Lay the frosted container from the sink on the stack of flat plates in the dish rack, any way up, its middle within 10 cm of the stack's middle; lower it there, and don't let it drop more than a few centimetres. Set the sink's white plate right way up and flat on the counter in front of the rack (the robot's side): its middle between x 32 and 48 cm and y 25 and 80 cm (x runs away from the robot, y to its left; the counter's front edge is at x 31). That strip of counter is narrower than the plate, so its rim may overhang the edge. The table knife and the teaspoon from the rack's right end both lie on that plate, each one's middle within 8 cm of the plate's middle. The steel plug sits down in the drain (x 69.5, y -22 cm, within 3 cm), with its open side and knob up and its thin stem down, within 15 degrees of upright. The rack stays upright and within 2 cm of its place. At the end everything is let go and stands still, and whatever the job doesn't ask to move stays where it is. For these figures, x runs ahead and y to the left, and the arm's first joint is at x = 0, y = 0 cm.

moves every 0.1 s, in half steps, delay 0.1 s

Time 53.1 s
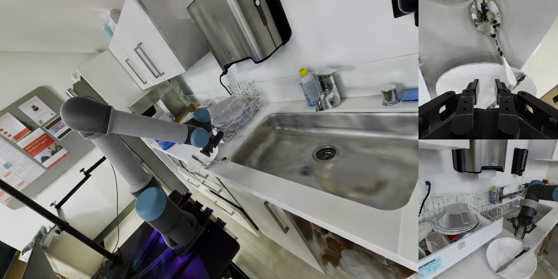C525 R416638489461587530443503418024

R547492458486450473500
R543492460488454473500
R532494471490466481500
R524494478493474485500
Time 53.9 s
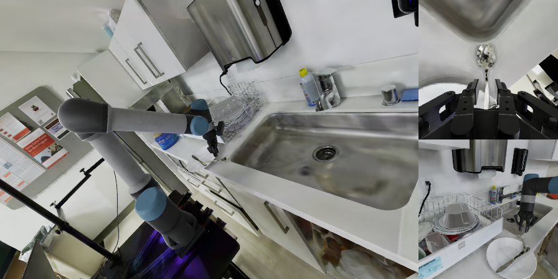C525 R426637479473596506478500402024

hold
hold
R494520503
R488542505
R482556506
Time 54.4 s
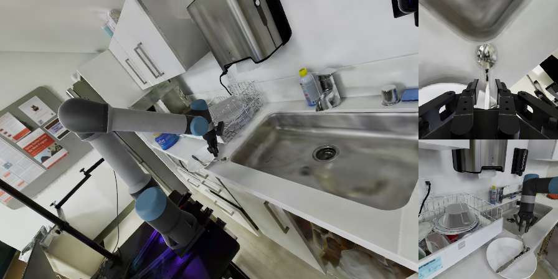C525 R426638480473596506478500402024

R482554506
R484544503
R488538501
R492522499
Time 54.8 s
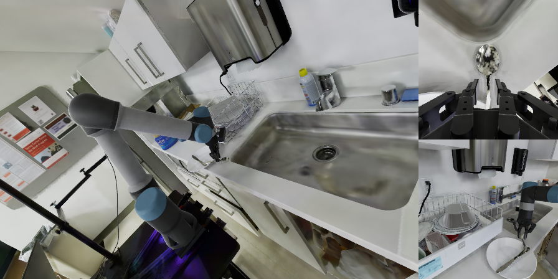C525 R424647481473596506479501402024

R494512499
R496502498500500500476
R496502500500500500476
R498500500500500500478
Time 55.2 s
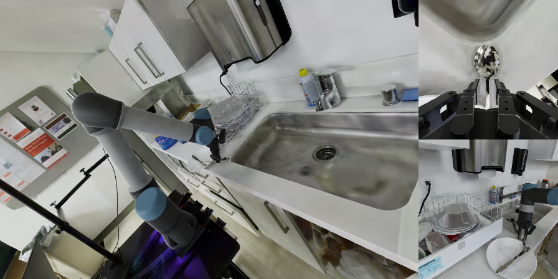C525 R423649480473596506479501402018

R498500500500500500487
R500500498500500500487
R500500500500500500487
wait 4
R500478500
R500456500
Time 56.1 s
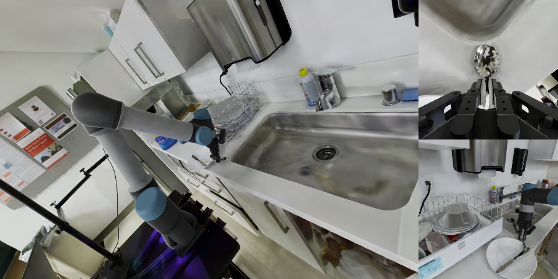C525 R423649481473596506479501402014

R497438506498506498490
R493438513498510496490
R482454528495524490490
R475470538493532487490
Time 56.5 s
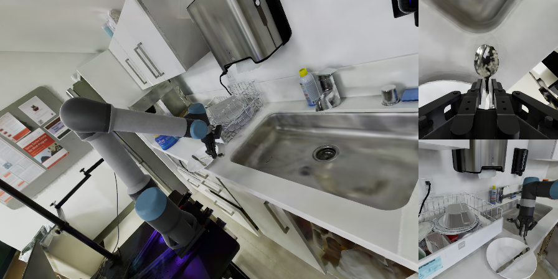C525 R421639482475597506474499403014

R465488555490546483490
R457494564488552479490
R454498570488558479490
R456500568486556479490
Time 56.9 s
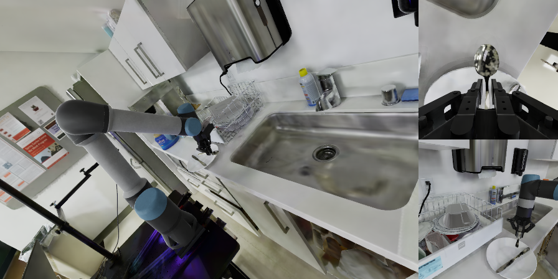C525 R414637491487599505448498414013

R463506557490546483490
R466512551491534485490
R475520538495522490490
R481526534497514494490
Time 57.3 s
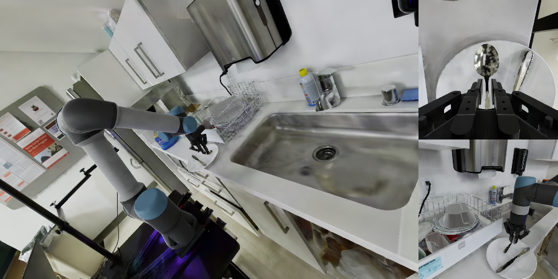C525 R407639501498600501427499432013

R486532523500506498490
R486534523
R488534519
R490532519
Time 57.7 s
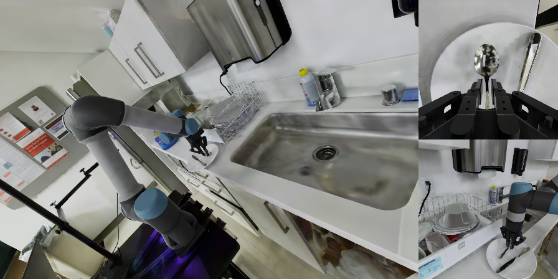C525 R404644505499600500424499435013

R495520512
R499508508
R502500504
R502498504
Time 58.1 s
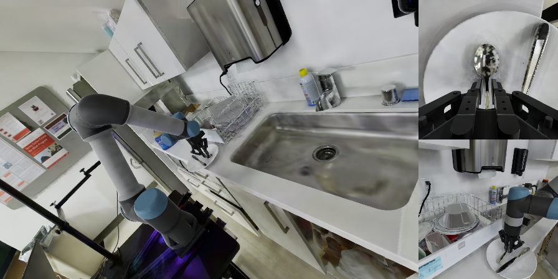C525 R403648506499600500424499435013

R502498504
hold
hold
hold
R500500500500500500515
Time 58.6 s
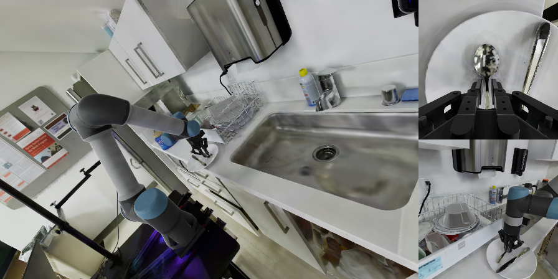C525 R403648507499600500424500435013

R500500500500500500515
R500500500500500500515
R500500500500500500505
R500480500
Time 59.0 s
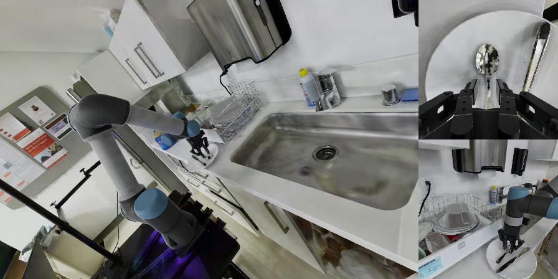C525 R403648507499600500424500435028

R500460500
R502438496500500500540
R505430492500500500540
R516424475500500498540
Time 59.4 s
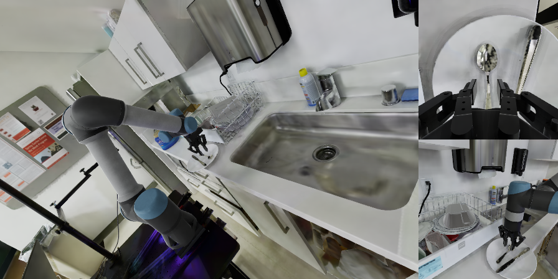C525 R403641506499600500424499435036

R525422460500500498540
R531424445500500500530
R533426441500500500518
R526442450500500500506
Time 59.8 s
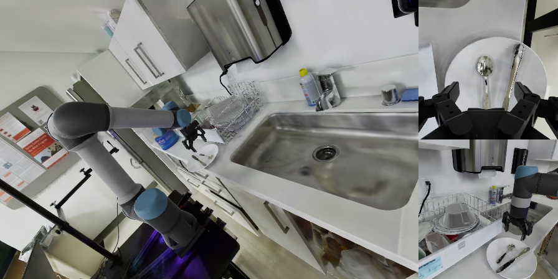C525 R407627499500600499424500435082

R519456462
R508480481
R503492490
hold
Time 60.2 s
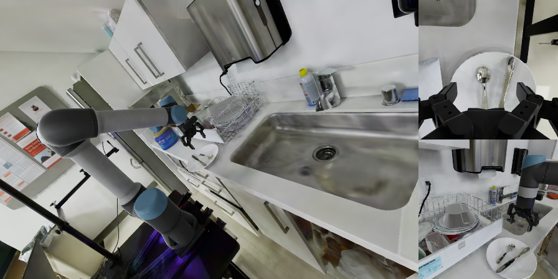C525 R411620494500600500424500435085

hold
hold
hold
hold
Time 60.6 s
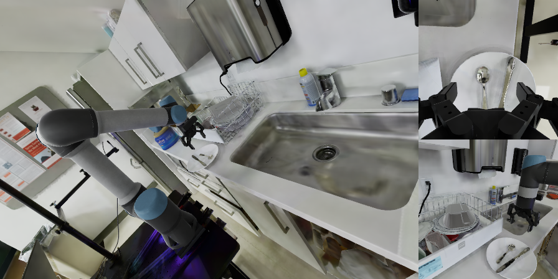C525 R411620494500600500424500435085

hold
hold
hold
hold
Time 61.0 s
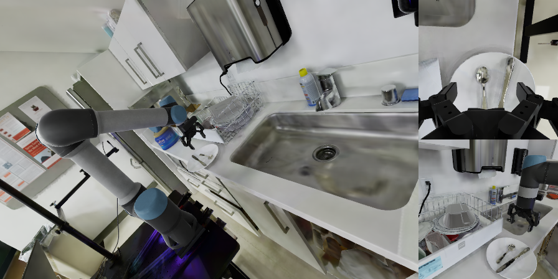C525 R411620493500600499424500435085

hold
hold
hold
hold
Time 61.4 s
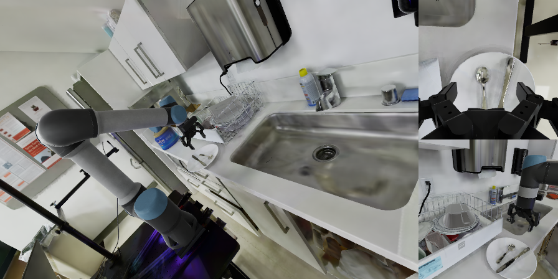C525 R411620493500600499424500435085

done
